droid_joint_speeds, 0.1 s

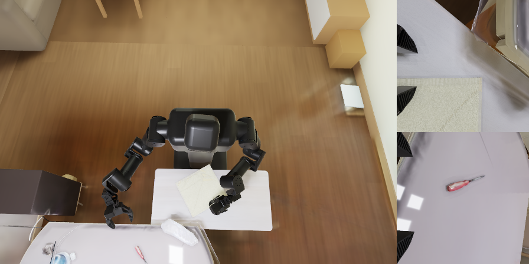R joints -2 -22 -29 -117 17 57 69, 475 -439 170, 75 30 -59, 36 -93 -1, 94. L joints -5 22 -33 -125 -40 72 -67, 372 79 28, 25 -44 -87, -87 -49 0, 47. Camera 401 -15 1595, -33 0 -94, -1 100 0

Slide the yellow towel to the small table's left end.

[0.00, 0.00, 0.00, 0.00, 0.00, 0.00, 0.00, 0.00, 0.08, -0.02, 0.00, 0.00, 0.00, -0.04, 0.07, 0.51]
